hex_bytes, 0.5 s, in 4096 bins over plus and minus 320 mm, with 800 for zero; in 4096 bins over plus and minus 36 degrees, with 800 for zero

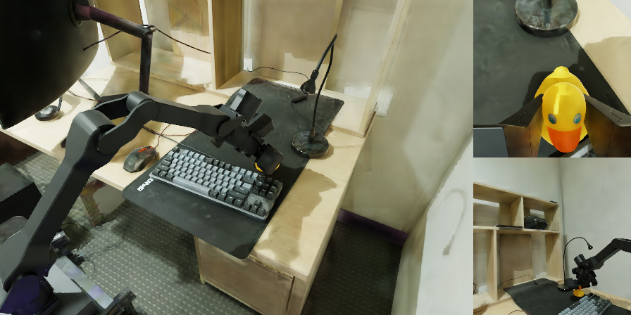R 83 548 665, 58 72 39, 56 0 -83, 29. Camera 622, 0 64 77, 100 0 0

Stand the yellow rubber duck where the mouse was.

87C9158A28987D4721B0F
